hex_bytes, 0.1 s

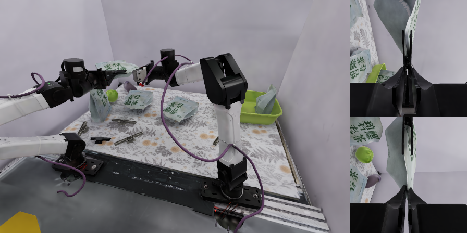R -180 274 771, -96 6 28, -4 -99 10, 0. L -277 268 700, 12 10 99, -3 -99 11, 12. Camera 576, 0 57 82, 100 1 0

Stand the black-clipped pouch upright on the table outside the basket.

8027FB800800800800FFF8008008007FF7FA7FABE5
